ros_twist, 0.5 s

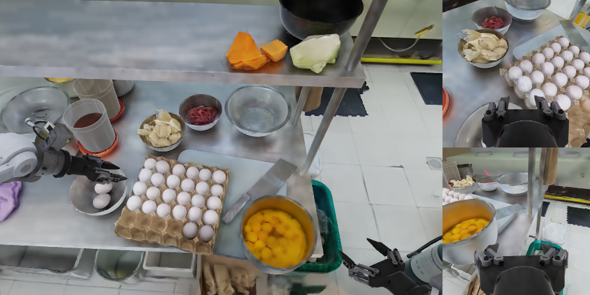R 298 -444 146, 76 34 -56, 38 -92 -3, 89. L 482 216 133, 33 -52 -79, -73 -67 14, 53. Camera 58 -122 882, 58 4 -81, 6 -100 0

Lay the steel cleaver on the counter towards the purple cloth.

right_twist: {linear: {x: 0.000, y: 0.000, z: 0.000}, angular: {x: 0.00, y: 0.00, z: 0.00}}
right_gripper: {position: 0.089}
left_twist: {linear: {x: -0.001, y: -0.262, z: 0.030}, angular: {x: 0.15, y: 0.11, z: 0.08}}
left_gripper: {position: 0.042}
